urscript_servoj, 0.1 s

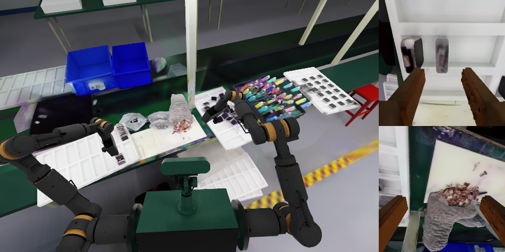R joints 64 103 81 53 32 61 137, 592 -149 173, 22 25 -94, -61 79 6, 59. L joints -94 65 77 -112 -143 52 -144, 433 423 102, 2 1 -100, 89 46 2, 29. Camera -97 -4 1001, 62 -2 -79, -4 -100 0
servoj([1.1181, 1.7963, 1.4078, 0.9207, 0.5555, 1.0684, 2.3979]) # right
rq_move(45) # right
servoj([-1.6417, 1.1353, 1.3462, -1.9575, -2.4931, 0.9096, -2.5133]) # left
rq_move(151) # left

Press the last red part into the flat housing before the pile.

servoj([1.1181, 1.7972, 1.4073, 0.9207, 0.5550, 1.0684, 2.3979]) # right
rq_move(49) # right
